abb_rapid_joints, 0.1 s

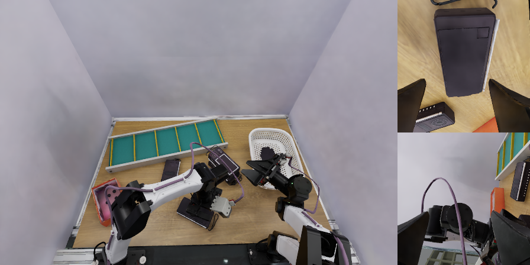R joints -18 67 13 67 -62 98, 269 -215 236, 71 70 11, 11 5 -99, 85. L joints -60 118 95 -69 13 58, 179 -15 74, -21 -7 -97, -87 47 15, 86. Camera -66 -8 887, 62 -3 -78, -5 -100 -1
T_ROB_R: MoveAbsJ [-18.2,66.6,12.6,66.8,-61.8,98.2], vmax, fine, tool0;
T_ROB_R: g_MoveTo 85.4;
T_ROB_L: MoveAbsJ [-59.7,118.0,95.3,-69.3,12.9,58.3], vmax, fine, tool0;
T_ROB_L: g_MoveTo 86.2;

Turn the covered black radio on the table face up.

T_ROB_R: g_MoveTo 85.9;
T_ROB_L: MoveAbsJ [-59.7,118.4,95.0,-69.1,12.9,58.0], vmax, fine, tool0;
